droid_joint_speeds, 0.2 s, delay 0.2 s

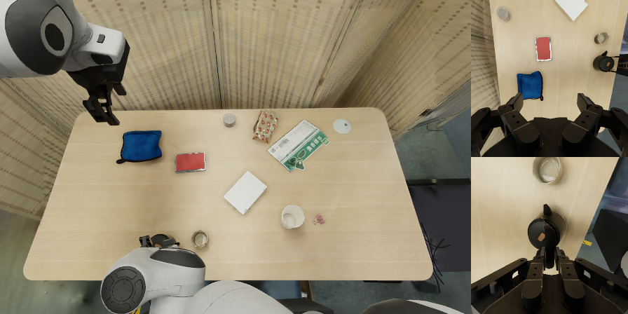R joints 50 7 12 -144 -23 166 117, 242 223 133, 20 22 -96, -96 -17 -24, 14. L joints 1 2 -1 -99 0 100 45, 569 245 411, -1 0 -100, -100 2 1, 85. Camera 198 -36 872, 43 0 -90, -4 -100 -2

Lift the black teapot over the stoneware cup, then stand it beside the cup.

[-0.24, 0.10, 0.15, 0.25, 0.64, -0.41, -0.62, 1.00, 0.00, 0.00, 0.00, 0.00, 0.00, 0.00, 0.00, 0.00]
